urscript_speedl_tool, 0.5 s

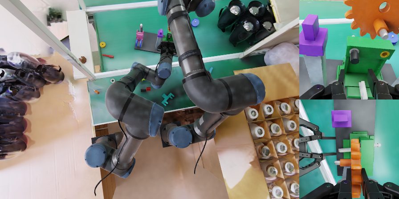R 233 732 577, 0 100 -1, 14 1 99, 15. L 202 858 521, 20 49 85, 98 -14 -14, 36. Camera 994, 8 99 15, 100 -8 0

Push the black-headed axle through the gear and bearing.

speedl(in_tool([0.000, 0.000, 0.000, 0.00, 0.00, 0.00]), a=5) # right
rq_move(254) # right
speedl(in_tool([0.005, 0.001, 0.090, 0.04, 0.00, 0.02]), a=5) # left
rq_move(150) # left
